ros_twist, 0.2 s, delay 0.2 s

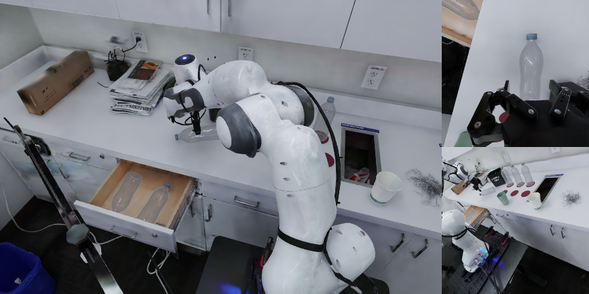R 563 477 109, 18 1 -98, 89 43 16, 87. Camera -299 130 893, 69 19 -70, 27 -96 0

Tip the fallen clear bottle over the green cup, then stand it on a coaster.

twist: {linear: {x: 0.001, y: -0.004, z: 0.002}, angular: {x: 0.00, y: 0.00, z: 0.00}}
gripper: {position: 0.087}
